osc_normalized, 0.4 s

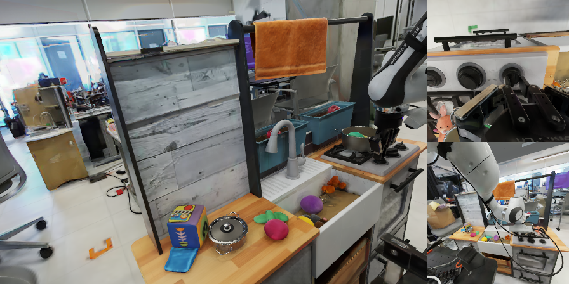R 617 -372 153, 11 -6 -99, -2 100 -6, 24. Camera 245 434 538, 85 -41 -33, -48 -86 -14

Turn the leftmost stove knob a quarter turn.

[-0.001, 0.004, -0.001, 0.001, 0.002, 0.006, 0.46]
